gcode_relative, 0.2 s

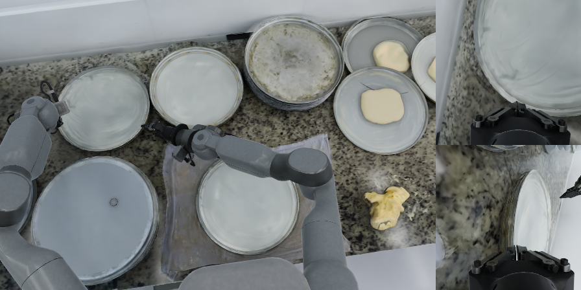R 639 184 44, 49 71 -50, 28 41 87, 5. L 717 476 75, 46 15 -87, -83 -27 -49, 0. Camera 110 -14 1284, 32 -4 -95, -13 -99 0

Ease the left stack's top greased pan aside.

T1 G91 G1 X0.0 Y0.3 Z0.4 A-0.2 B0.2 C0.1 S0.0
